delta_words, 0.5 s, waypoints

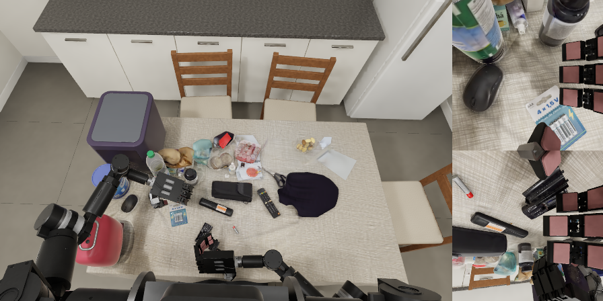R -67 1302 168, -43 90 -7, -74 -30 60, 27, tips -25 92 160, -29 133 161, -41 135 121, -38 156 97. L -273 1272 390, 9 67 -74, -73 -46 -51, 54, tips -22 -98 158, -28 -154 168, -32 -174 142, -30 -194 115. Camera 1371, 0 88 47, 100 0 0

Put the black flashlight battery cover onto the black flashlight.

R left 3 down 3 near 3 tipnear 2 cw 1 tipright 1 close 1t500500499i499500500m500500500r500500500 L right 0 close 1t500500500i500500500r500500500
